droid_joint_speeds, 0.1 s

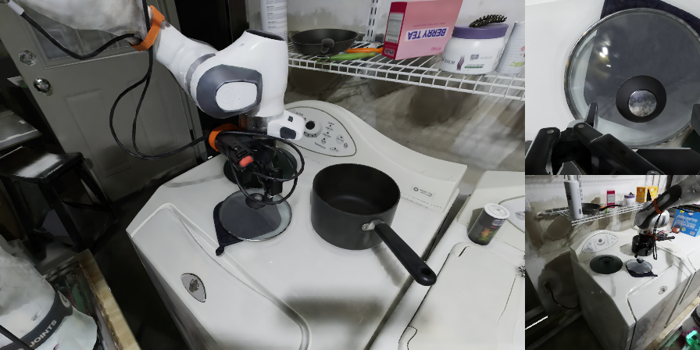R joints 0 1 -10 -134 5 130 -5, 477 -74 87, -7 10 -99, 15 99 9, 84. Camera 162 -469 500, 53 62 -58, 73 -68 -6

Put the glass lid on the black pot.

[0.01, 0.10, 0.01, -0.05, 0.04, 0.15, -0.02, 0.00]
